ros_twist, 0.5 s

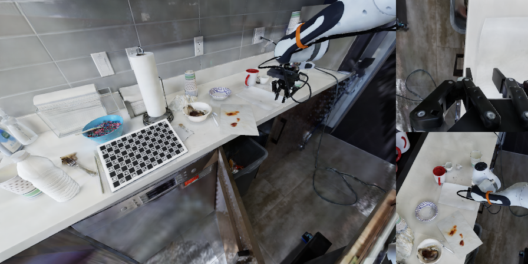R 635 -287 47, -1 -1 -100, 100 6 -1, 38. Camera 243 468 451, 67 -37 -65, -52 -85 -5

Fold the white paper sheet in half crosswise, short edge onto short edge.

twist: {linear: {x: 0.002, y: 0.000, z: -0.001}, angular: {x: 0.00, y: 0.00, z: 0.00}}
gripper: {position: 0.039}
